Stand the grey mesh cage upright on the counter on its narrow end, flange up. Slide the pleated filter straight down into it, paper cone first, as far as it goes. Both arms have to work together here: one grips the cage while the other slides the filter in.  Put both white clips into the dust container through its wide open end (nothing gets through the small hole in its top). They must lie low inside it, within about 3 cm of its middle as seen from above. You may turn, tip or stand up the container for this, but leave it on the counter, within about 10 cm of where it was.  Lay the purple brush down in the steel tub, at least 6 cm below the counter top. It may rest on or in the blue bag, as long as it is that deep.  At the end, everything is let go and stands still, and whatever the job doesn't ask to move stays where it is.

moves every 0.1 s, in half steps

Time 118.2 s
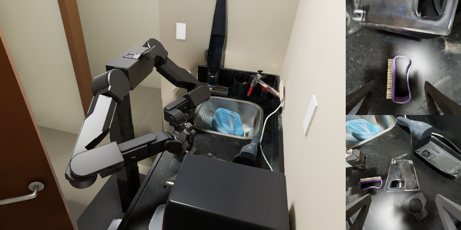C534 R520693463565565540553500415099e426652398 L517727500529590468425500434075e543680569

Le494510507
Le494508507
L500506504
L503502503
L506496500
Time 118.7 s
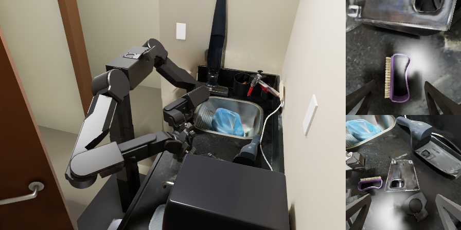C534 R520693463565565540553500415099e426652398 L516727500528590468424500435075e543682570

L504496499
L504498499
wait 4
L505514502508508499500
L508528503515516501500
L510544509515512501500
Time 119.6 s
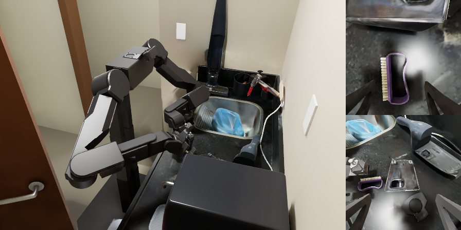C534 R520693463565565540553500415099e426652398 L515731499525592470419503441075e542682570

L519548510511506496500
L511546513508500499500
L502542512
L496528512
L497514510e490514514
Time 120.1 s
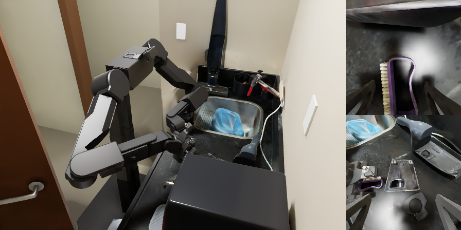C534 R520693463565565540553500415099e426652398 L518737500527593473418507443075e541684572

L498506507501500502494e494508511
L497510508501498502494
L496510512503498503488
L495508508503500501488
L497506508503500501488
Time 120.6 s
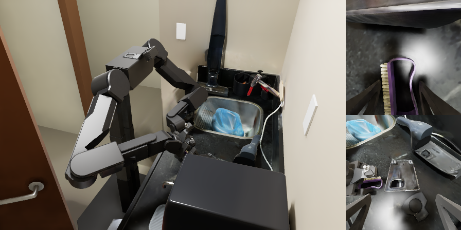C534 R520693463565565540553500415099e426652398 L518738500527592473418507443057e541684573

L498504505501500502488
L499504503501500502488
L499502503500500500488
L498502501500500500488
L497500499500500500494
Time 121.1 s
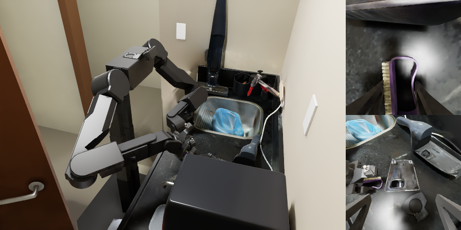C534 R520693463565565540553500415099e426652398 L518738500526593473418506442047e541684573

L497500499500500500494
L499500498500500500494
L499500498500500500504
L499464498
L499428498500502500500
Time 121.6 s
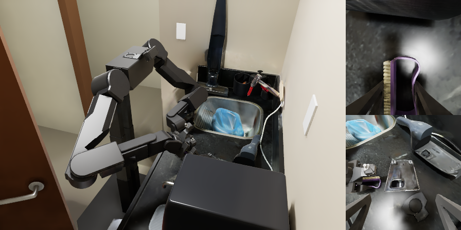C534 R520693463565565540553500415099e426652398 L518737503525594478420507440045e542683574

L503388492495516498500
L509362484490526497504
L520402514491526499500
L533448543494522500500
L550478569498512501500e522454614
